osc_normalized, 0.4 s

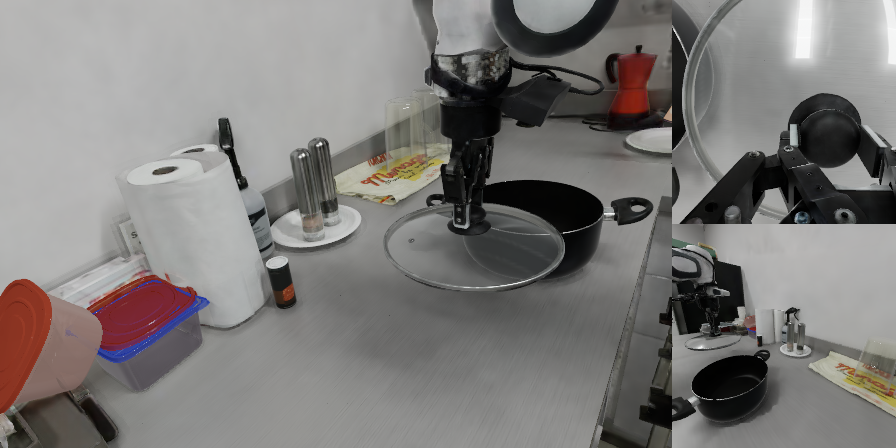R 464 85 201, 1 1 -100, -4 100 1, 47. Camera 244 609 478, 60 -67 -44, -78 -61 -14

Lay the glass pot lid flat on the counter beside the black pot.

[0.000, 0.259, -0.544, -0.015, 0.000, 0.000, 0.84]
